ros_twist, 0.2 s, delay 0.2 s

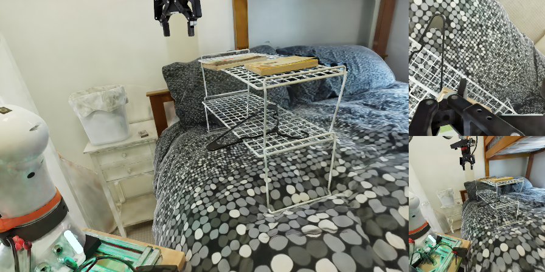R 437 -205 461, -3 7 -100, 21 97 7, 88. Camera -229 -558 490, 82 39 -43, 37 -92 -12

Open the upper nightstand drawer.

twist: {linear: {x: 0.080, y: -0.193, z: 0.076}, angular: {x: -0.24, y: -0.26, z: -0.93}}
gripper: {position: 0.088}
